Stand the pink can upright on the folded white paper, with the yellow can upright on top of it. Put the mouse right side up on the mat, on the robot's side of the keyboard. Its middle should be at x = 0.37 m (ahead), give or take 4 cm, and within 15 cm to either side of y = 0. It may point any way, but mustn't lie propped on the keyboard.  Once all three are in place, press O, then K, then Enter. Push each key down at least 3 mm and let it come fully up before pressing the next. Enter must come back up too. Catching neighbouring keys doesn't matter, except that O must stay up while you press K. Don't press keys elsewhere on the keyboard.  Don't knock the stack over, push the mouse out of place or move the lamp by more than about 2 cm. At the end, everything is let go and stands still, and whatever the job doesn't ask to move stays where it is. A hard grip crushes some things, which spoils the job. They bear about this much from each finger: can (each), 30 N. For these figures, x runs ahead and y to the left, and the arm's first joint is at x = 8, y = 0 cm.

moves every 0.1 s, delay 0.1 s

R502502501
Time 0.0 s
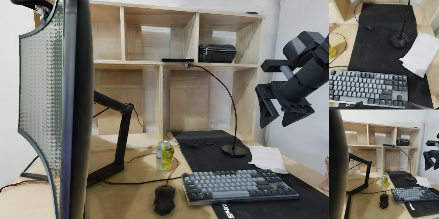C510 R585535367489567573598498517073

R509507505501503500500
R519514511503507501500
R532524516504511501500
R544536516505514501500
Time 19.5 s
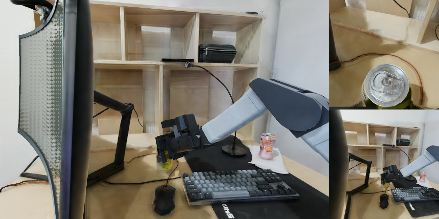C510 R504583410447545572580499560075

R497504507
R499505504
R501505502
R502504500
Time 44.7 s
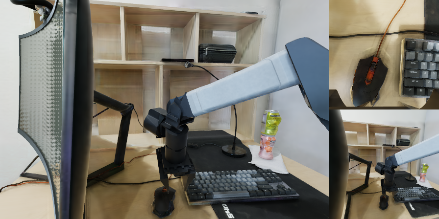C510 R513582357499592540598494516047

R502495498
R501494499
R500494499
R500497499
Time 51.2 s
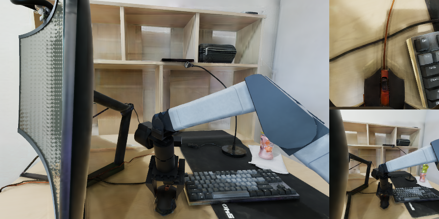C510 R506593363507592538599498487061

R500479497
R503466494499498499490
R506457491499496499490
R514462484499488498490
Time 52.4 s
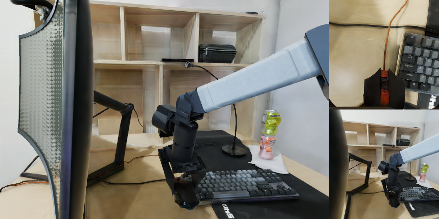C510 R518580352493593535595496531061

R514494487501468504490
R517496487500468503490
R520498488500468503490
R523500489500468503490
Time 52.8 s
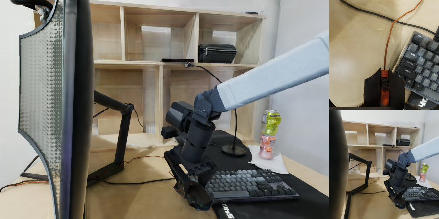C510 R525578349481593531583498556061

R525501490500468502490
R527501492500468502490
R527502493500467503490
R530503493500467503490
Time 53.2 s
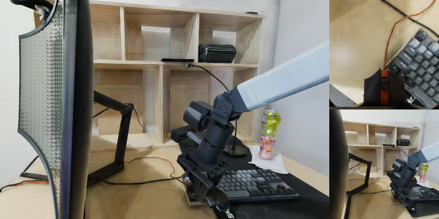C510 R534578348473593525565498576061

R531503494499466502490
R531504494499466502490
R532504493499465502490
R536506488498465501490
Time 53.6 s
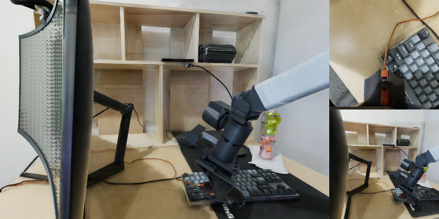C510 R545578350466592517542498591061

R537507485497465500490
R536508484496465500490
R535509484496466501490
R523508483496474501490
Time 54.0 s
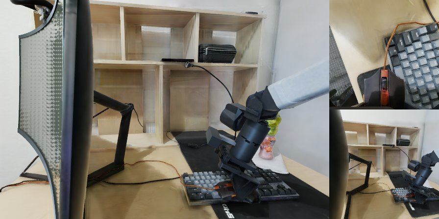C510 R557579352463592508515498599061

R515515481496480501490
R507520481496484501490
R503519482495489502490
R501520486496492502490
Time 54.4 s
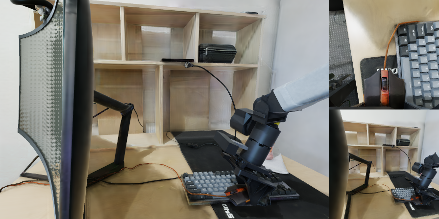C510 R563582350462593500497498600061

R499520490497496502490
R499522490496497501490
R499519490496498501490
R499518491496498501490
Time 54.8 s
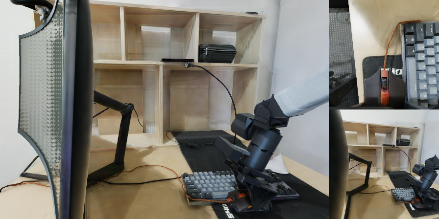C510 R563585350462592499493498600061

R499518490496499501490
R499517490495499501490
R499519489495499501490
R499520489495499501490
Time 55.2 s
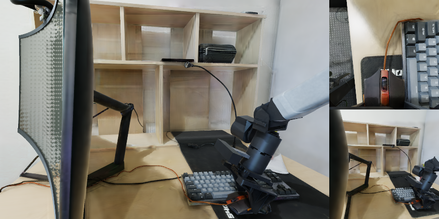C510 R563587350462592500493497600061

R499518489495499501490
R499516489495499501490
R499513489496499501490
R500511489496499501490
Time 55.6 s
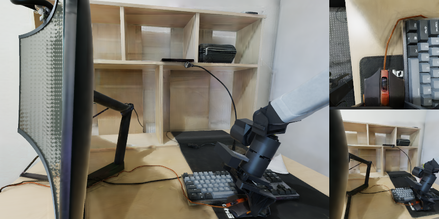C510 R563589350462592499493498600061

R500511488495499501490
R500510488495499501490
R500509489496499500490
R500507492497499500490
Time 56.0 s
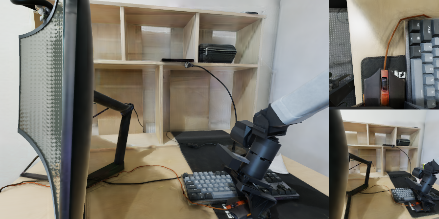C510 R563591349461592498492499600061

R500503496
hold
hold
hold
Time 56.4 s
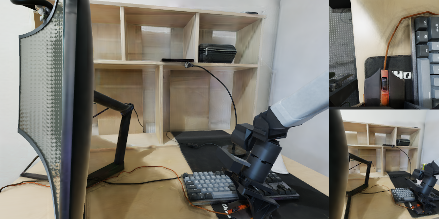C510 R563592347461592495492501600061

hold
R500500500500500500514
R500500500500500500513
R500500500500500500511
hold
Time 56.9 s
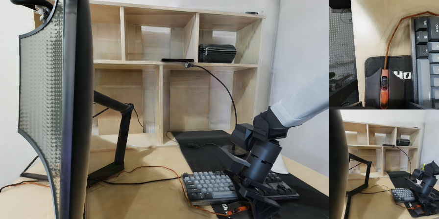C510 R563592347461592495492501600075

hold
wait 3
R500489500
R500479500
R500465501
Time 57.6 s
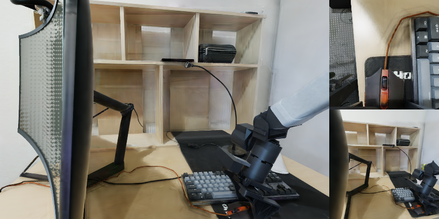C510 R563592347461592495492502600074

R500453503
R501454506502508499492
R504463505501515498492
R508478502498522496484
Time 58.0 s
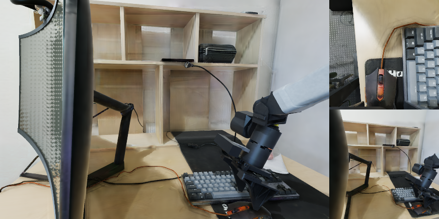C510 R562582350460592498494500600065

R511488503497526495484
R511490506498528494484
R510490511500530494484
R509489515501531495484
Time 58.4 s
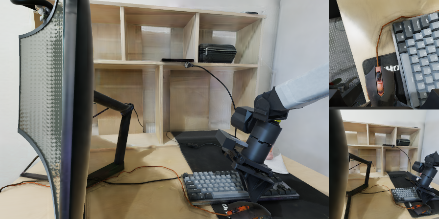C510 R563580349464593501514504599039

R508489518502531495484
R508489519503531496488
R508491519502531495485
R508493518501532495496
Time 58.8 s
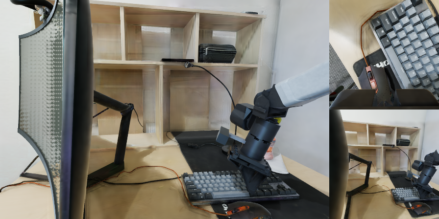C510 R565579351469595509540504592004

R508494518500532495500
R509495518500532496500
R509495517500532496500
R509495517500532496500
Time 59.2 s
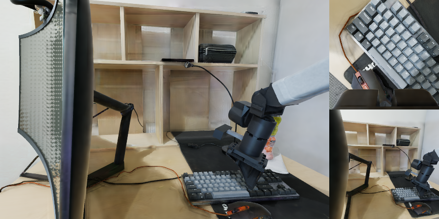C510 R566578355476596515563503578000

R509495516499531496500
R509495515499531496500
R510496513498531496500
R510496511497531496500
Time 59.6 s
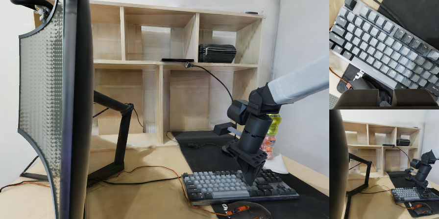C510 R568577359483597520581502558000

R510496509496531496500
R509497506496524496500
R509497505496523497500
R510497505496524497500
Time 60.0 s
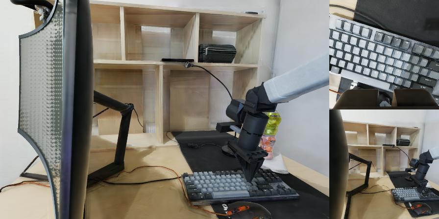C510 R569577362490597520593502537000

R509497504497520497500
R509496504497519497500
R508496503497518497500
R506497503498514497500
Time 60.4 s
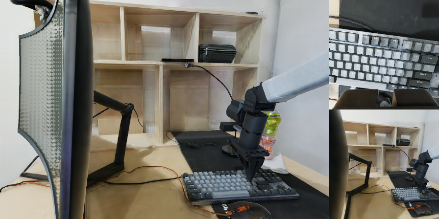C510 R570577364494598519598502521000

R506497502499510497500
R505498501499506497500
R505497501499505498500
R505497501499504498500
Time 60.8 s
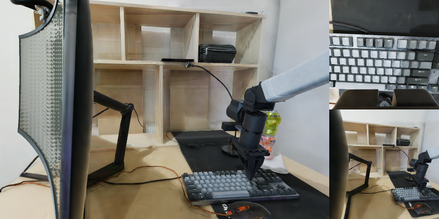C510 R570577364496598518599502514000

R505497501499504498500
R504498501499503498500
R503499501
hold
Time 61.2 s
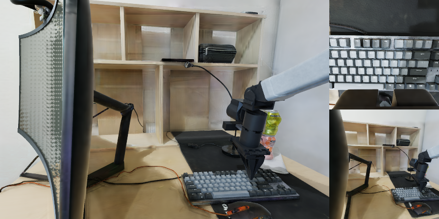C510 R571576364498598518599501511000

hold
hold
hold
hold
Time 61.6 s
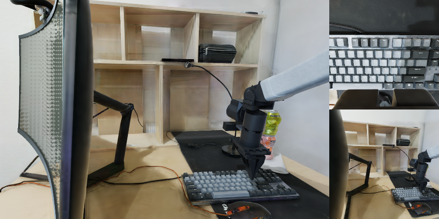C510 R572576364499599517599500510000

R498501511
R497503521499500500500
R496505533
R496507535498500500500
R498505523
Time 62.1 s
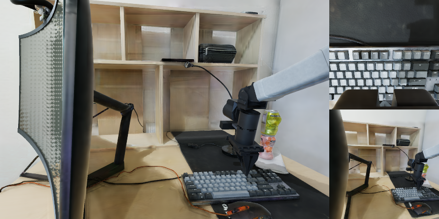C510 R570577372499599517600500509000

R499508514497499500500
R500511508497498500500
R499510505497498500500
R499511502498498500500
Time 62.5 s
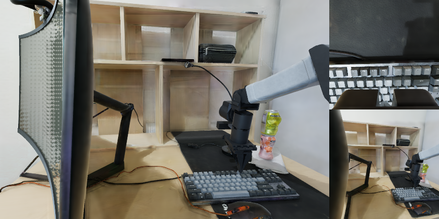C510 R570580379499599516600499507000

R499509499
R499509499
R499511499
R499514499
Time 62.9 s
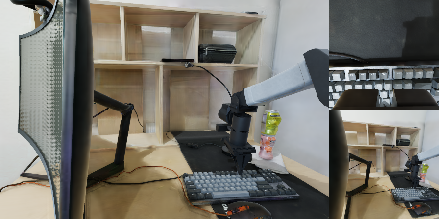C510 R570582379500599515600499507000

R499516498
R499518498
R499517498
R499517499
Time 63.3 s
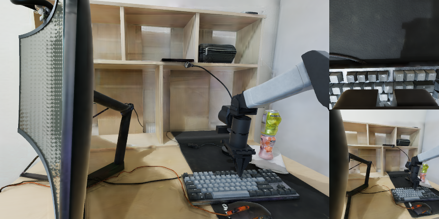C510 R570584379500599515600499507000

R499517499
R499514499
R499511499
R499508499
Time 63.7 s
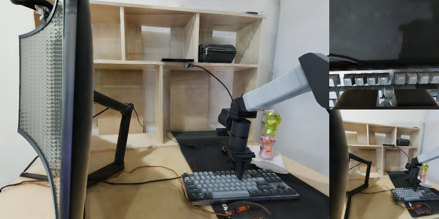C510 R570587379500599515600499507000

R499508498
R499508498
R499508498
R499506498
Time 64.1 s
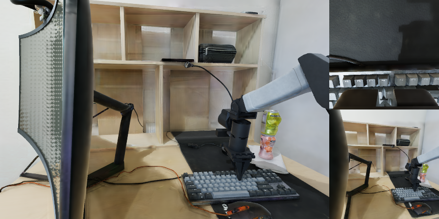C510 R570587380500599515600499507000

R499504498
R499503498
R499502498
R500503498
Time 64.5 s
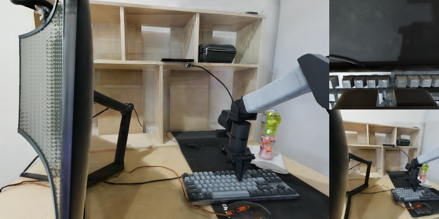C510 R570588380499599515600499508000

R500505498
R500505498
R500504498
R500504498
R500504498
R500504498
R500504498
R500504498
R500504498
R500504498
R500504498
R500496498
R500487498
R500475498
R500464498
R498457497
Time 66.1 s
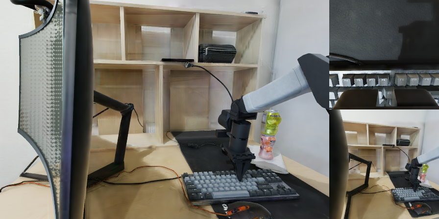C510 R570587379500599514600499509000

R495455494
R492470486
R488482480
R488490484503501501500
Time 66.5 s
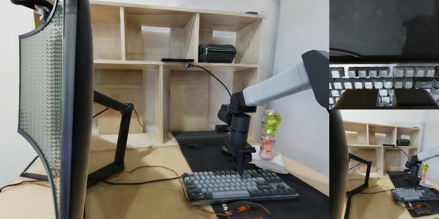C510 R570582377500599511600498509000

R490496492504501502500
R494492504506502502500
R495487509507503503500
R495483510507503503500
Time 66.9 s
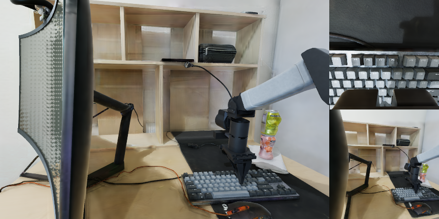C510 R568585371501600508599498512000

R495483508507503503500
R496483507506503502500
R497483507506502502500
R497486506505502502500
